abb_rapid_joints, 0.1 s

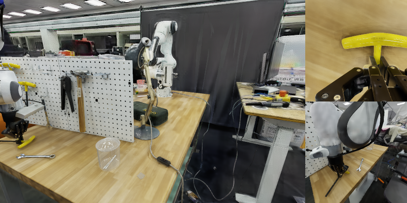R joints 19 43 25 -115 -32 151 -57, 412 422 16, -1 2 -100, -86 -52 0, 10. Camera 170 -492 444, 82 49 -30, 52 -86 1
MoveAbsJ [18.7,42.5,25.0,-114.6,-31.5,151.2,-56.6], vmax, fine, tool0;
g_MoveTo 10.2;

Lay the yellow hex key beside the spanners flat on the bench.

MoveAbsJ [18.5,42.1,25.2,-115.0,-31.5,151.1,-56.6], vmax, fine, tool0;
g_MoveTo 0.1;
